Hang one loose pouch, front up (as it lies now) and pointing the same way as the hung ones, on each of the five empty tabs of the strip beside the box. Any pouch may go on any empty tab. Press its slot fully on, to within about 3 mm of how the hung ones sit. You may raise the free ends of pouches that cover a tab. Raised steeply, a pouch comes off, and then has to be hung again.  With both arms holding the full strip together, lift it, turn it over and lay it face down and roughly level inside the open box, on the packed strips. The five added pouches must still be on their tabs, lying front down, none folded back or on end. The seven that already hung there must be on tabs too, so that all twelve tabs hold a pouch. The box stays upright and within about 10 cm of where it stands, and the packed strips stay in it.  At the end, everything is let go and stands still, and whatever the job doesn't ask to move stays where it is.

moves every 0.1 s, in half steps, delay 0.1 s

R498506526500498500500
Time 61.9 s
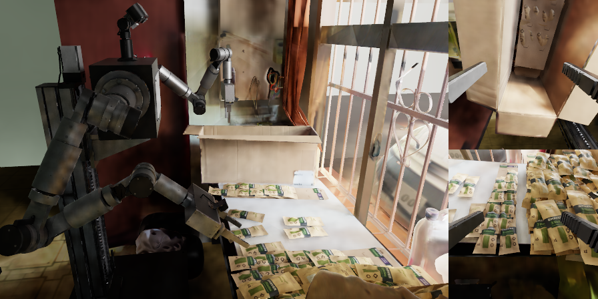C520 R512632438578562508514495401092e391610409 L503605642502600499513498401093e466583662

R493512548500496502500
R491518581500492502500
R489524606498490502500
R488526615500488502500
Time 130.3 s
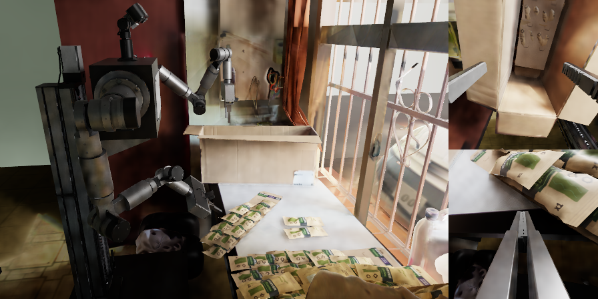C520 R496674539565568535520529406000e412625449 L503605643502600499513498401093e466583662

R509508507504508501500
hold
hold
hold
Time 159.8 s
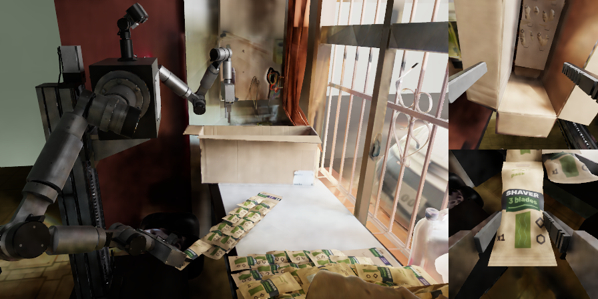C520 R466678474546569556577500436047e400591376 L503605643502600499513498401093e466583662

R509498511
R515496520
R522490527498496502500
R528486530495496503500
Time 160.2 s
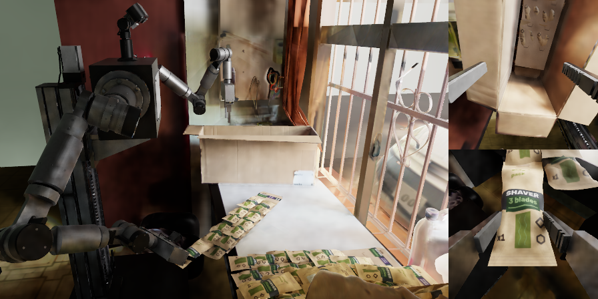C520 R468678477546570555577500436047e402593377 L503605643502600499513498401093e466583662

R530488528498496502500
R526492528500496500500
R526494528498496500500
R526494528498494502500
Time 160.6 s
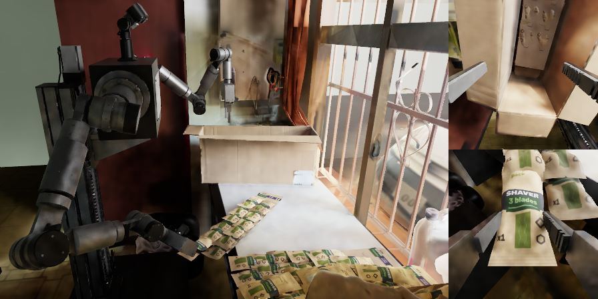C520 R474676483543571555579500439047e408600380 L503605643502600499513498401093e466583662

R534496531500492502500
R538498532500490500500
R524500519500494500500
R511502508
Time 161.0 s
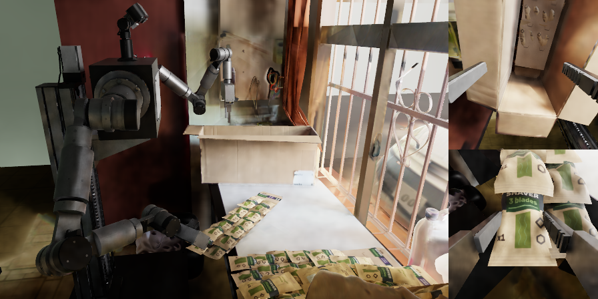C520 R481675489539572557582500443047e416606383 L503605643502600499513498401093e466583662

R501502504
hold
hold
hold
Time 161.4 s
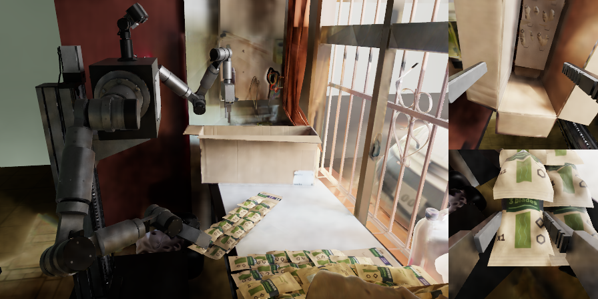C520 R481676490539572557583501444047e418607383 L503605643502600499513498401093e466583662

hold
R500502500
R500504500
R500504500
R500504500
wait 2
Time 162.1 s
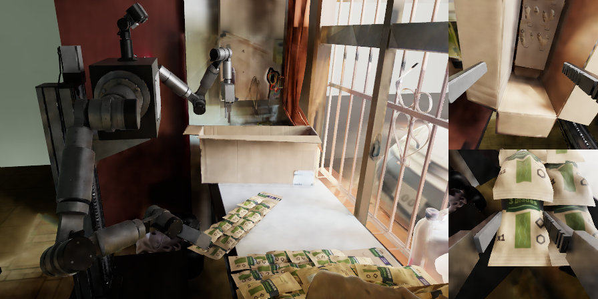C520 R481676490539572557583501444047e418607383 L503605643502600499513498401093e466583662

hold
hold
R500500500498500500514
R500500498498500500510
hold
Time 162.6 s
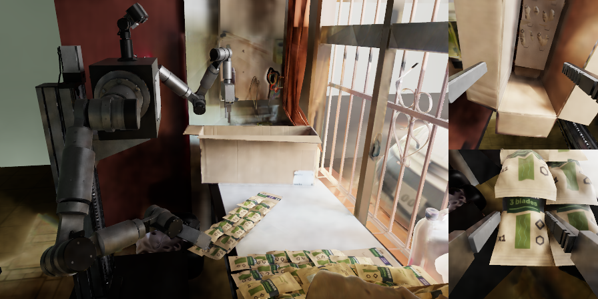C520 R481677490538573557583500444056e418607384 L503605643502600499513498401093e466583662

hold
hold
hold
R500486500
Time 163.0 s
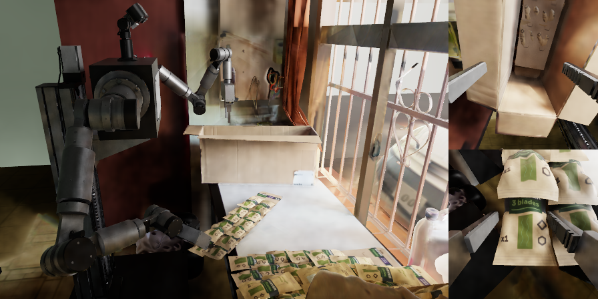C520 R481676490538573557583500444058e418607384 L503605643502600499513498401093e466583662

R500472500
R500462500
R500456500
R500474500
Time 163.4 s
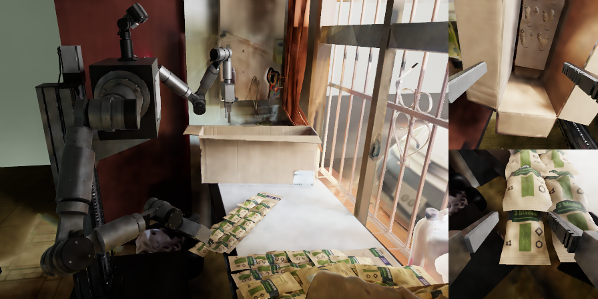C520 R481670490539572557583500444058e418607383 L503605643502600499513498401093e466583662

R500494500
hold
hold
R498500502492508497500 L508500475500496500495
R495498505485516492500 L517502450500492500495
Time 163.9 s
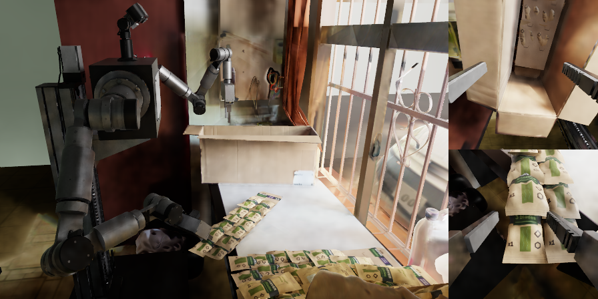C520 R481668490540573555582498443058e416607385 L503606642501600499514499401092e467583661

R492494513478524487500 L530502417500488498489e528484470
R490492515470532484500 L537502394500484498491e536476461
R485492518468530481500 L538500388500484498487
R487492518469524479500 L538500386501484496490
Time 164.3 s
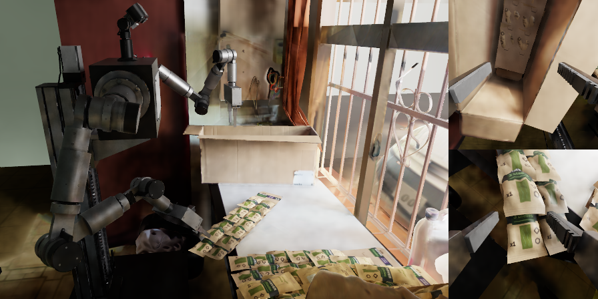C520 R480667492557576531569477431058e401615406 L510606623502600499525499403079e473580652

R487496518467514477500 L538500386501484496487
R489502519465506475500 L538500386500484498490e532470428
R487506520465496473500 L538502384500484498487e529468425
R487506520466488471500 L538502388500484498490
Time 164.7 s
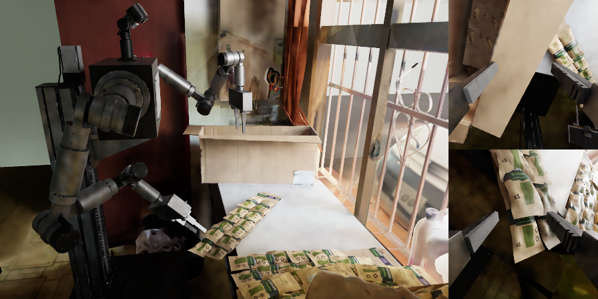C520 R477667496572569507556448435058e388616428 L518607598504600500538498407063e480576635

R489508519464484471500 L532512389501484496489
R491510519464482469500 L525522390499482496492
R496514518466480467500 L519534392497482495493
R498516516466480467500e501502524 L514544397499480494495
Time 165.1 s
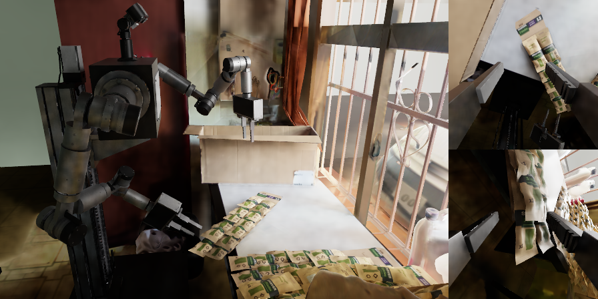C520 R474670499586551500547422460058e388616433 L525610574507600500550497414050e483573617

R507520511469482465500e504504529 L504556400497480494500
R511522510471482462500 L500566401495478493500
R518526504476482458500 L498572401495478493500e468538429
R524528499478480457500e549522541 L495574402495480493500e464536426
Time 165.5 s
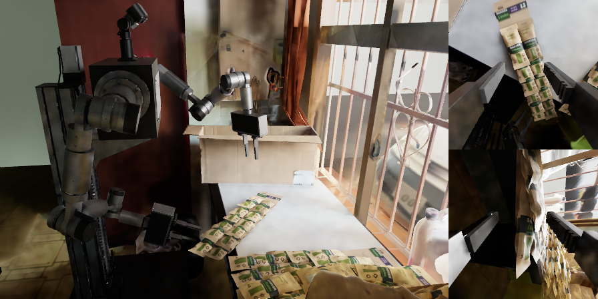C520 R476676501596526504527405484058e392619438 L527623553512599499564492424047e480577603

R532516500487488476500e524508534 L491570406494478487500
R535504507497498495500 L487566407494476483500
R537502507 L477560408493474475500
R538504503 L468554409493472467500
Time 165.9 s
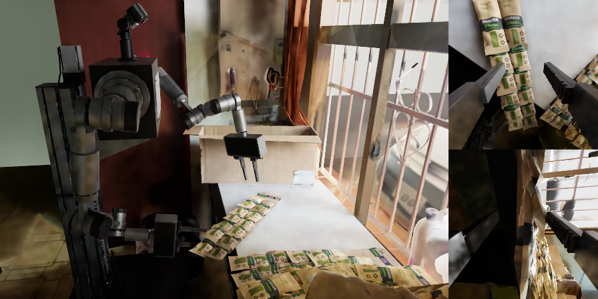C520 R483678501599512509512401493058e398622444 L525638533525597499575480438047e471585590

R536504503e500498516 L471540431494478471500e425558445
R520502503e490494515 L484518469498490488500e456532470
L493506493
hold
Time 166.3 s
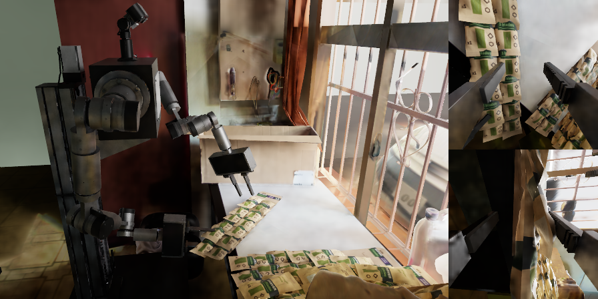C520 R489679502599511509512401493058e400622446 L520645521539592499579466448047e460594582

hold
hold
R508500501
R516500502
R510496499500500500494
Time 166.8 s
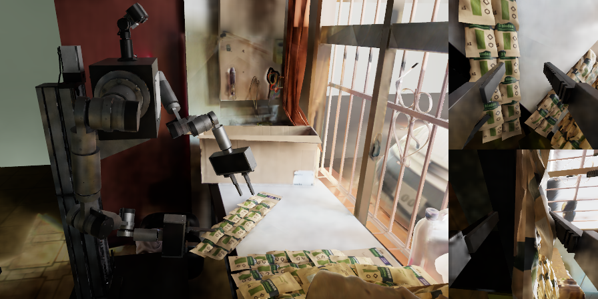C520 R489679502599512509512401493058e400622446 L520645521539592499579466448047e461593582

R502492498500500500494
R500492500500500500487e483492504
R500494500500500500487e483492506
R500494500500500500487
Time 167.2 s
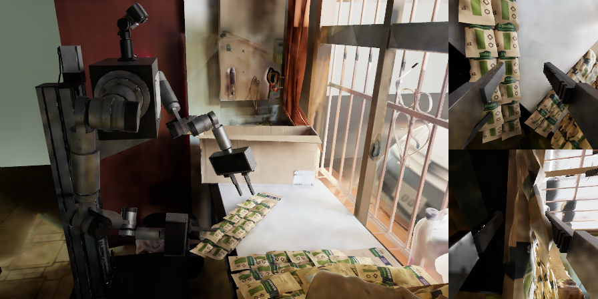C520 R491677502599511509512401493046e399621446 L520645521539592499579466448047e461593582

R500494500500500500487
R500496500500500500487
R500498498500500500487
R500500500498500500487
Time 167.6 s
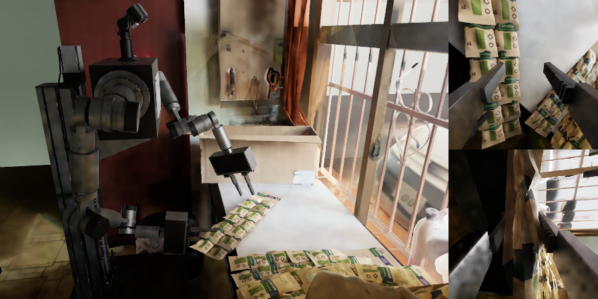C520 R491676503599512509512401492029e397621446 L520645521539592499579466448047e461593582

R500500500498500500487
R500500500500500500487
R500500500500500500489
R500500500500500500491
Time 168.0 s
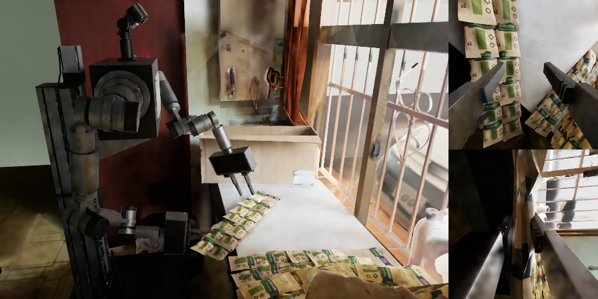C520 R491676502599511509512401493016e397621446 L520645521539592499579466448047e461593582

R500500500500498500491
R500500500500500500492
R500502500500500500493
R500500500500500500495
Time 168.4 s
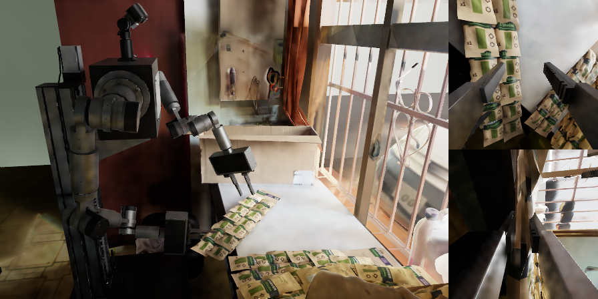C520 R491676502599511509511401493013e397621445 L520645521539592499579466448047e461593582

R500500500500500500495
R500500500500500500504
R502496498505500507500 L492506501495500493500
R504492499509500511500 L483510504490500486500
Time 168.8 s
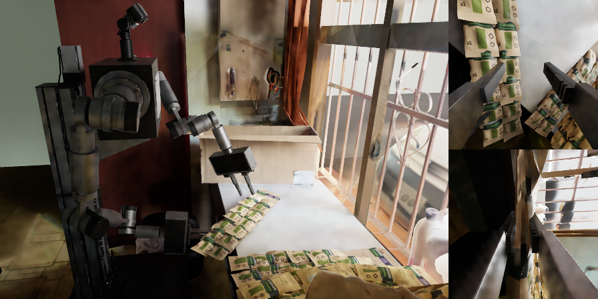C520 R491675503599512509512401492013e396620445 L521644521541591498578464449047e458596582

R507484495513500520500 L469520508483500479500e388600509
R509478493518500531500 L460526509478500473500e347608511
R511470491523500536500 L462524511479500477500
R512472488525500538500 L466528511482500483500
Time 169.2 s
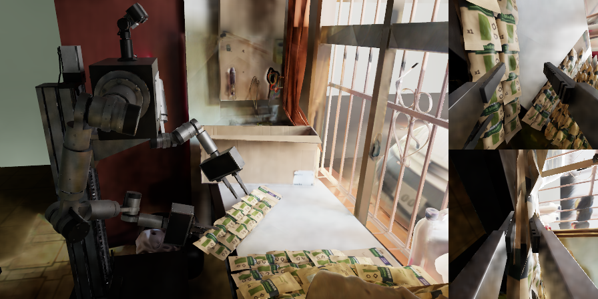C520 R493671502595528512530406482013e387615441 L515648523555582486570445454047e437613585

R512472486525502538500 L474526513486502488500e409540528
R508486485520504533500 L476522513487506492500e423530530
R512482490517502521500 L487514508493504495500
R509482495518502519500e531536436 L489512507494502497500
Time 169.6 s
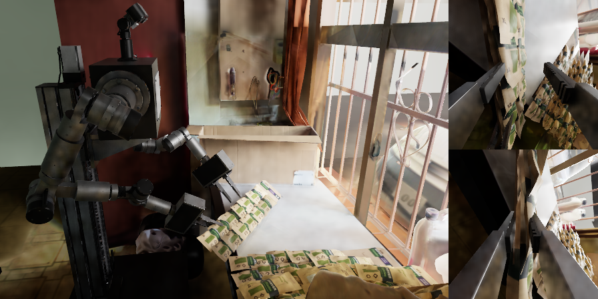C520 R496666501585549519552420469014e375605447 L510652525562575476564435459047e419622592

R511488493513502520500e546546432 L488516510490506497500e447512515
R507496493507500511500 L486518514488508496500e433512515
L482520514488506496500
L489512507494502497500
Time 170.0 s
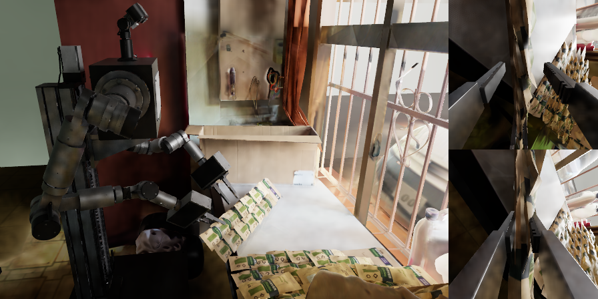C520 R498663499580555522559429462013e380610437 L508655527563571468559430461047e410624595

L495506503e486500498
hold
hold
hold
